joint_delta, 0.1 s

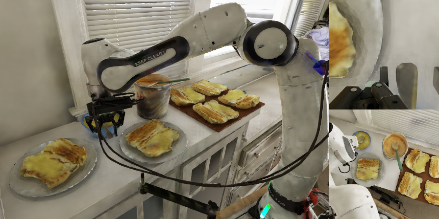R joints 20 24 33 -94 -12 113 58, 428 491 60, -5 0 -100, 2 100 0, 51. Camera -224 604 543, 76 -41 -50, -46 -89 2

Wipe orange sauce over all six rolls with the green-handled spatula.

R491455512515515454474499
